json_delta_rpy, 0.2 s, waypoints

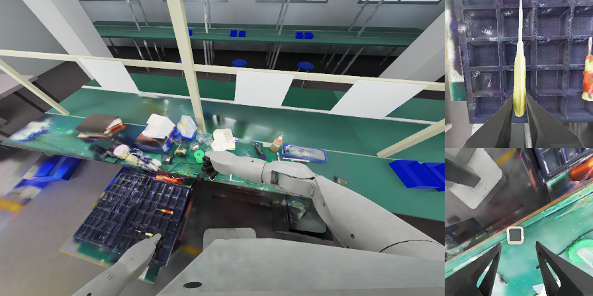R 496 145 57, -7 6 -100, 67 74 0, 61. L 133 484 -87, 9 37 -92, 97 -25 -1, 22. Base. Camera 157 62 896, 56 0 -83, -2 -100 -1

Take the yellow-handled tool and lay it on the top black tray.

{"right": {"position": {"x": 1.1, "y": -0.2, "z": -1.5}, "rotation": {"roll": 0.1, "pitch": 0.3, "yaw": 0.0}, "grip": 0.69}, "left": {"position": {"x": 1.5, "y": -0.9, "z": -1.6}, "rotation": {"roll": 0.0, "pitch": -0.1, "yaw": -0.6}, "grip": 0.09}}
